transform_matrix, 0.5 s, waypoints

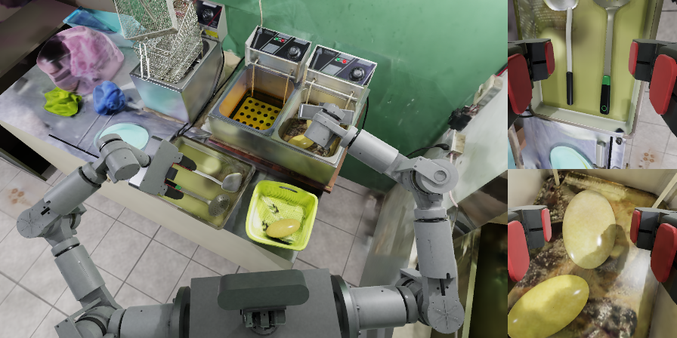R 730 -300 256, 57 -16 -81, -27 -96 0, 106. L 515 270 190, 21 -20 -96, -82 50 -29, 106. Camera -14 12 1239, 47 -2 -88, -7 -100 -2
right matrix: 0.776 -0.273 0.569 0.730 -0.219 -0.962 -0.164 -0.300 0.592 0.002 -0.806 0.256; gripper: 0.106
left matrix: -0.538 -0.815 0.214 0.515 -0.841 0.504 -0.197 0.270 0.053 -0.286 -0.957 0.190; gripper: 0.106

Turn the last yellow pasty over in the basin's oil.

right matrix: 0.787 -0.264 0.557 0.728 -0.212 -0.964 -0.158 -0.295 0.579 0.007 -0.815 0.213
left matrix: -0.538 -0.815 0.213 0.515 -0.841 0.504 -0.196 0.270 0.052 -0.285 -0.957 0.190
